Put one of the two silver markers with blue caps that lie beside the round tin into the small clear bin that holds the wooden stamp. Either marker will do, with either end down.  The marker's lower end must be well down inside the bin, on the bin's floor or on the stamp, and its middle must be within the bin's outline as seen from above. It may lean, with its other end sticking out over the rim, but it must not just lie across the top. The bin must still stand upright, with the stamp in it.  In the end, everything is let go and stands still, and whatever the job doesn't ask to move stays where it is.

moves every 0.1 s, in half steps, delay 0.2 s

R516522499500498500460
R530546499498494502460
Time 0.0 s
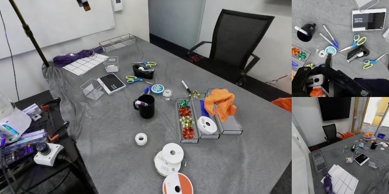C543 R445541412514599509449500586089e333478342

R556586498498486502460
R578616494496480504460
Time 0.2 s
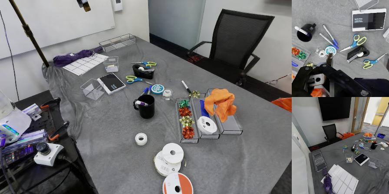C543 R445542412514599509449500586081e334478342

R590638493494474506468
R594646493492470506478
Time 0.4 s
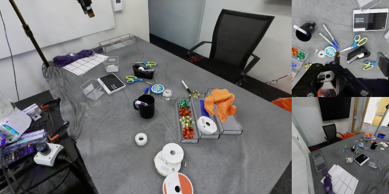C543 R448547412514599509447500585060e337477344

R594646497492468508489
R592646501492466508500
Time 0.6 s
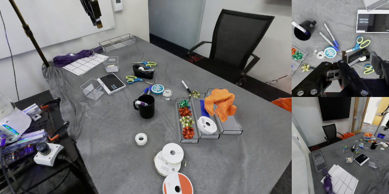C543 R454558411512599508442500581040e343477347

R588642503494464508500
R590640505494462508500
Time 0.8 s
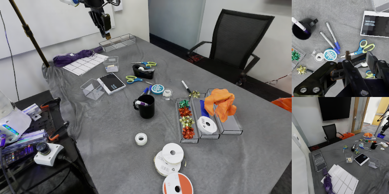C543 R460569410510599506436501577033e351476351

R590640507494462508500
R590642507494464508500
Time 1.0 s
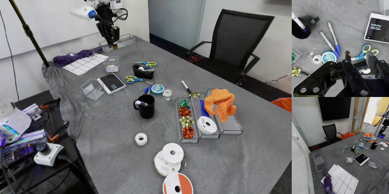C543 R466581409507600505429502571034e359477356

R590646505494466508500
R590650503496468506500
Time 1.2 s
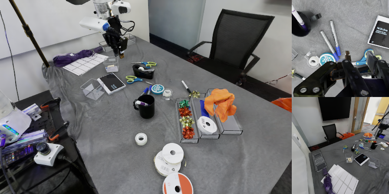C543 R470591409505600503423501564034e367480361

R588652503496470506500
R584654503498474504500
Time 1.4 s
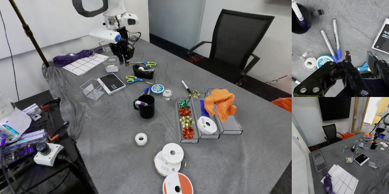C543 R475602409502600501418501557034e375483366

R576638504498482504500
R566624508500488502500
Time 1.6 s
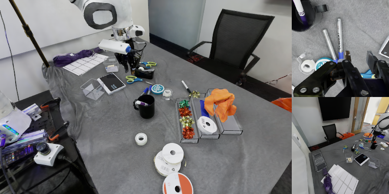C543 R480614409501600500414501551034e384488371

R554592512502494500500
R546566513
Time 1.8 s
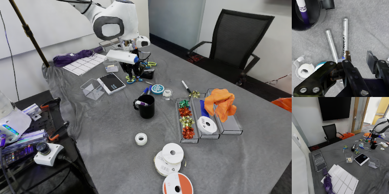C543 R484625408500600498412501547034e391494375

R534534511
R526512511
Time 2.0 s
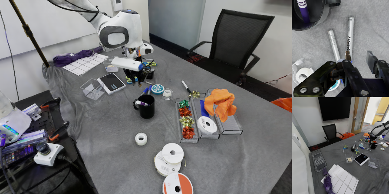C543 R487633408499600497411501546034e396498377

R520500511506498500500
R516496509506498500500
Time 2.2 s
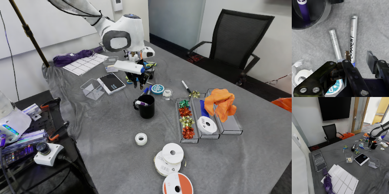C543 R488636408500600497411501546034e398500378

R514496508
R510500504
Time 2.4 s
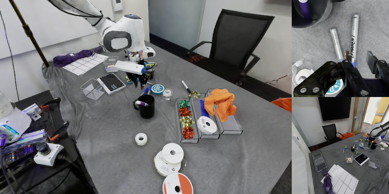C543 R489636408500600498411501546034e399501378

R506502502
hold
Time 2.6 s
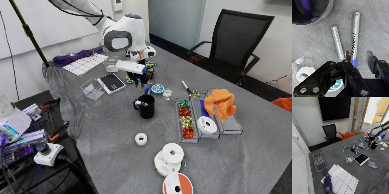C543 R490635409500600499411500546034e399501378

hold
hold
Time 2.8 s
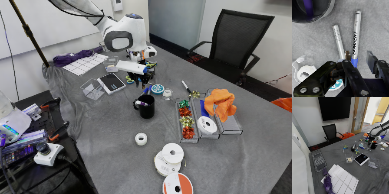C543 R491636409500600500411500545034e399501378

hold
R496498500
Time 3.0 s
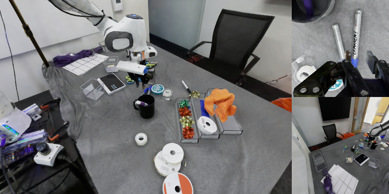C543 R491636409500600500411500545034e400502378

R496498498
R496498498
R496498498
R496498498
R498498498
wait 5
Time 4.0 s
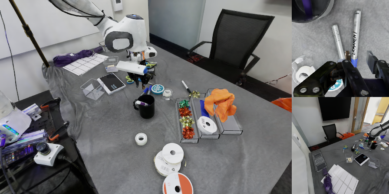C543 R490636409499600500411500545034e400502378

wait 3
R492512492
R485528483
R479556477
R477580475
R485592481
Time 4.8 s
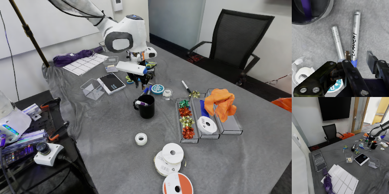C543 R489637408498600500411499545034e400502378

R492594490
R500582498502498494500
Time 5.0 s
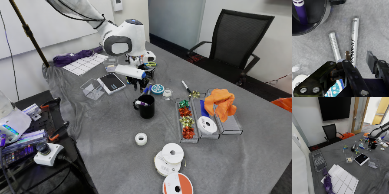C543 R487642406497600499411498546034e401503378

R504566504502498494500
R506548506502498494500
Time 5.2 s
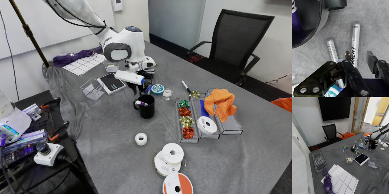C543 R486648405497600499411498546034e403505379

R508536508502498494500
R512524508504498494500
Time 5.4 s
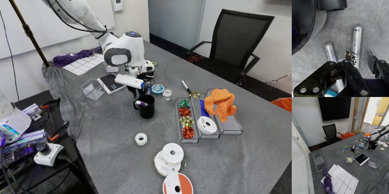C543 R486652404497600498411498546034e405508379

R512518508504498494500
R512514508504498496500
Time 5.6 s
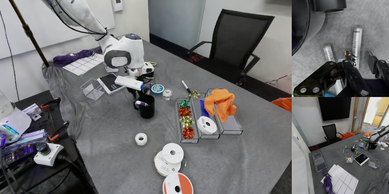C543 R485654404498600498411499545034e405509380

R512512508
R512512508
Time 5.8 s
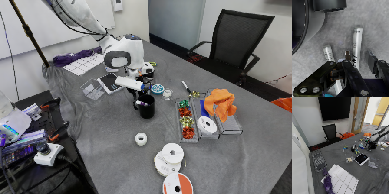C543 R485654404498600498411499545034e406509380

R510514508
R508514506
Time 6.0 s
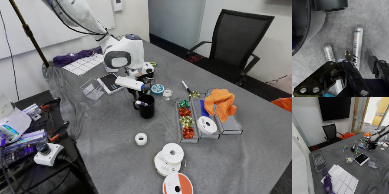C543 R486654405498600499411499545034e406509380

R506510504
R504506502
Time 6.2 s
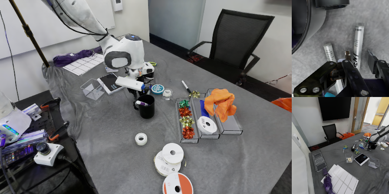C543 R486655405498600499411499545034e406509379

hold
hold
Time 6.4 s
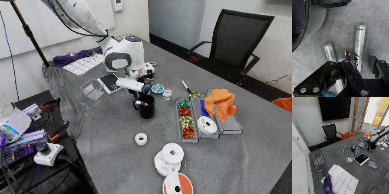C543 R486656405499600500410499545034e407510380

hold
hold
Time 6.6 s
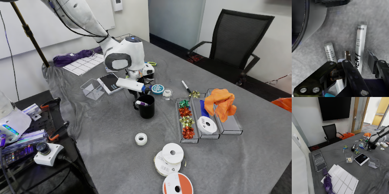C543 R487656405499600500410499544034e407510380

hold
hold
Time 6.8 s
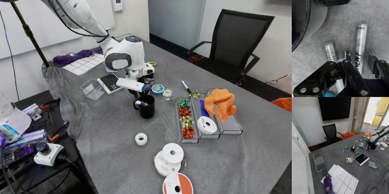C543 R487656406499600500410499544034e407510380

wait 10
R498498498500502500467
R498498498500502500467
R498498498500500500470
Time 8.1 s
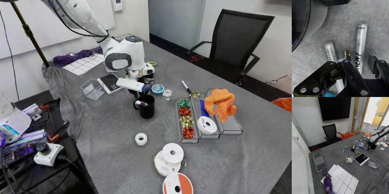C543 R487656406499600500410499545032e407510380

R498498498498500500481
R498498498498500500487
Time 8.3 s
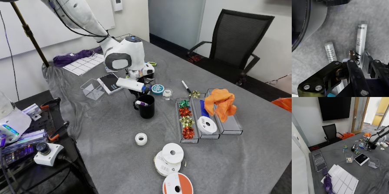C543 R487656406499600500411499545017e407510380

R498498498498500500487
R498498498498500500487
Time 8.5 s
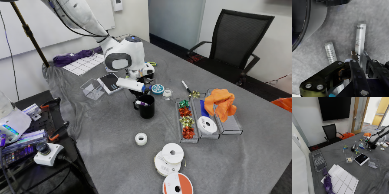C543 R487656406499600500411499545013e407510380

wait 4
R496470502
R496442504
R483398521496498500490
R469364537494496502490
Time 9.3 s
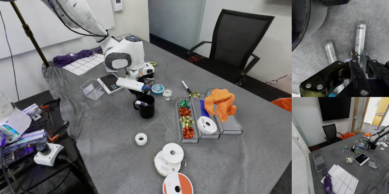C543 R487655406500600500410500544013e406509379

R446354562486492504490
R429358582480486505490
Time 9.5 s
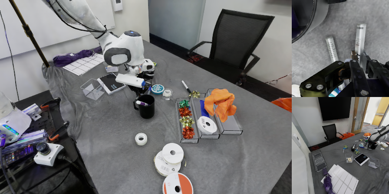C543 R487649407500600500410500543014e403506379

R415382599472482505490
R408404609468478507490
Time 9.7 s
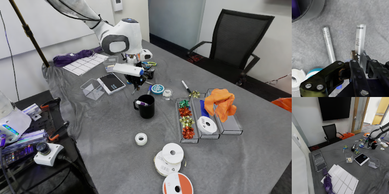C543 R484637412499600497409501541014e397500379

R410428615464476507490
R418442619462474507490
